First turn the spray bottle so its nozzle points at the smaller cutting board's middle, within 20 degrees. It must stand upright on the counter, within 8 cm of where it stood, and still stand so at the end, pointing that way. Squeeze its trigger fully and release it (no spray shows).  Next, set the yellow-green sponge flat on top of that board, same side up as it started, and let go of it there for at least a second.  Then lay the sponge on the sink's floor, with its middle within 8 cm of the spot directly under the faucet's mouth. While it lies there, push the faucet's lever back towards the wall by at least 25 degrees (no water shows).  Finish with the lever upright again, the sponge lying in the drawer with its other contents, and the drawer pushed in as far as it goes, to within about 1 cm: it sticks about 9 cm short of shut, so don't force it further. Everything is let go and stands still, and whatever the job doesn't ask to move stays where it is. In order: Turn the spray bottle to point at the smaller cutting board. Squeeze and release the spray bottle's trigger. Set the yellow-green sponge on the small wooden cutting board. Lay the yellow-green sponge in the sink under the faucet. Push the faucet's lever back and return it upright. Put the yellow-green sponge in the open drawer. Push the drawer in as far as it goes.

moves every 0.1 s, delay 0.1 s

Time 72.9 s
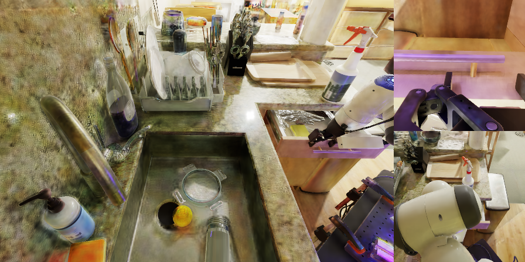C543 R633646386500597524400500500079e640489327

R500498533
R500499531
R500499529
R500500530
R500500530
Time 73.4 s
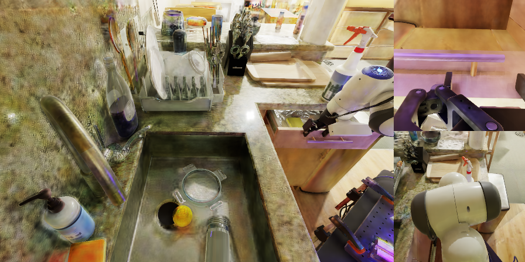C543 R633645400500597524400500500079e651490333

R500500528
R500500520
R500500515
R500500513
R500500513
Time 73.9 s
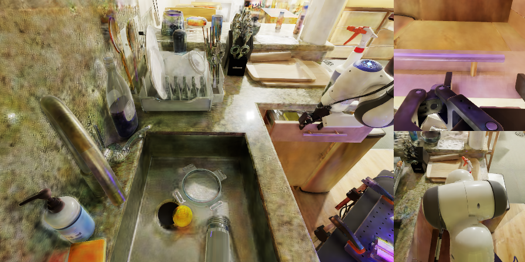C543 R633645411500597524400500500079e656492338

R500500513
R500500509
R500500508
R500500508
R500500510
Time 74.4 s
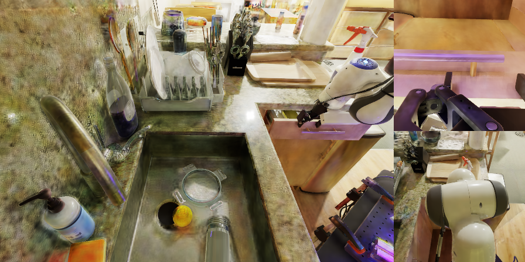C543 R633645414500597524400500500079e658494339

R500500510
R500500506
R501500503
R501499503
R501499503
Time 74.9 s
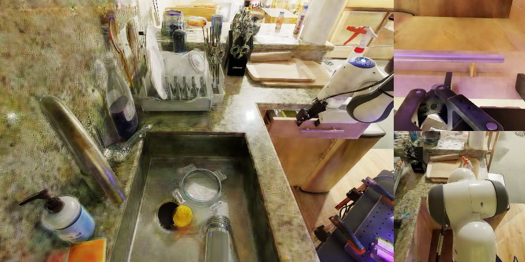C543 R633646416500597524400500500079e658494340

R501499503
R501499503
R501499503
R501499503
R501499503
R501499503
R501499503
R501499503
R501499503
R501496495500501500509
R501492486500501500509
R500481476500500500507
R499474470
R500464475
R502460480
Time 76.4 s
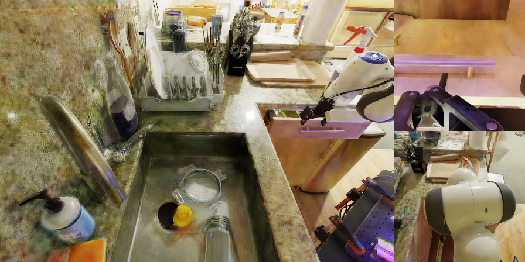C543 R633637409500597524400499501088e659487331

R502458482
R501460480
R500478486
R500495493
R500506498
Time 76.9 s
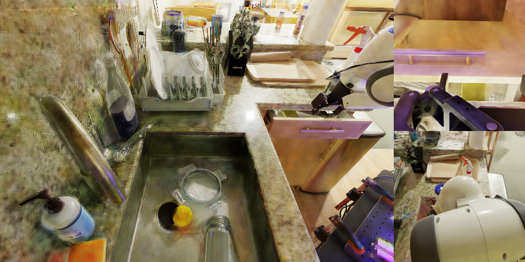C543 R633619403500597524400500501088e660477310

R500504499
R501500497
R500500496
R500500497
hold
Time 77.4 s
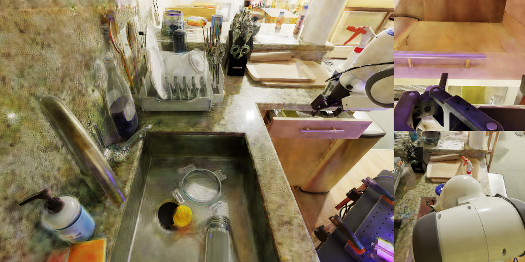C543 R633620402500597524400500500088e660478311

hold
hold
hold
hold
hold
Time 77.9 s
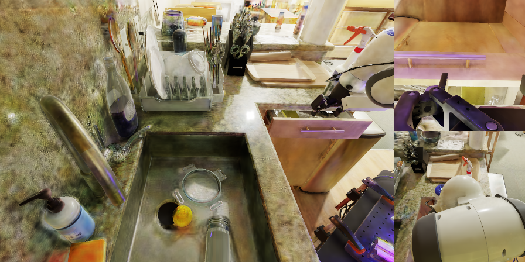C543 R633620402500597524400500501088e660477311

hold
hold
hold
hold
hold
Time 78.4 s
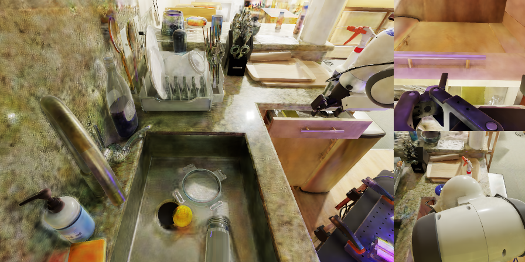C543 R633620402500597524400500501088e660477311

hold
hold
hold
hold
hold
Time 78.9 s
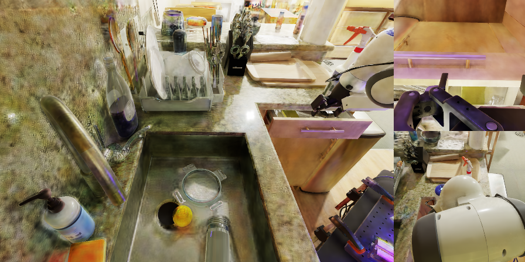C543 R633620402500597524400500501088e660477311

done
